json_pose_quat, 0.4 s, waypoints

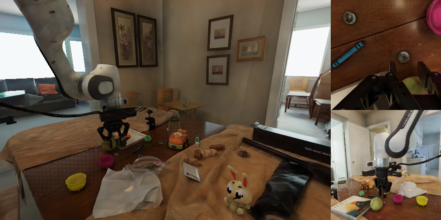R 482 187 53, 2 0 -100, -98 20 -2, 38. Camera 213 -468 385, 63 73 -25, 76 -65 0
{"arm": {"position": [0.482, 0.187, 0.053], "rotation": [0.010, -0.632, 0.775, -0.006], "gripper": 0.038}}

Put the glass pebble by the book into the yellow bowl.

{"arm": {"position": [0.482, 0.186, 0.011], "rotation": [0.001, -0.651, 0.759, 0.001]}}
